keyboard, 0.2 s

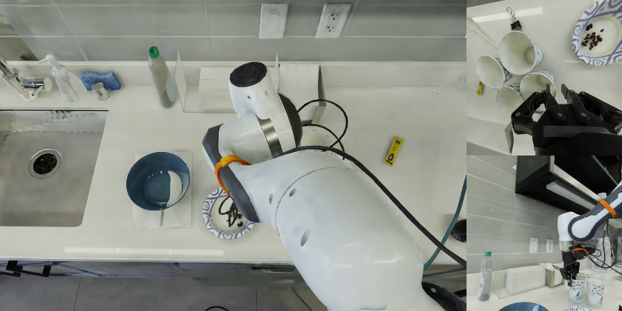R 97 753 370, 22 98 -3, -98 22 1, 32. Camera 852, -1 89 45, 100 1 0

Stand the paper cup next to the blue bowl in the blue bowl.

> r1
